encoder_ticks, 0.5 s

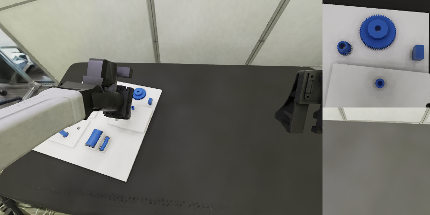R joints 1 71 72 -41 0 0, 338 -246 238, 76 1 -65, 2 -100 0, 73. L joints -9 111 79 -25 -1 0, 448 179 61, 55 -7 -83, -15 -99 -1, 33. Camera 161 7 526, 57 8 -82, 4 -100 -6
2056,2861,2863,1584,2050,2045,73,1942,3312,2952,1769,2038,2044,33

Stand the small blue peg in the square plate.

2056,2861,2863,1584,2050,2045,74,1940,3321,2970,1771,2044,2049,33
